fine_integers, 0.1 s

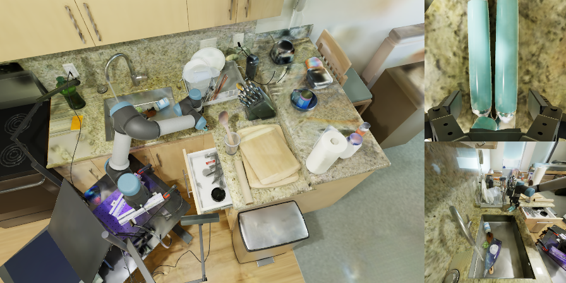R 627 49 32, 0 1 -100, 100 8 0, 70. Camera -133 -725 1592, 39 32 -86, 64 -77 0
62738,4888,3170,-21264,-23064,-45,6972

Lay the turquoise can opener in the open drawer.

62521,4925,2490,-21247,-23052,-4,7005
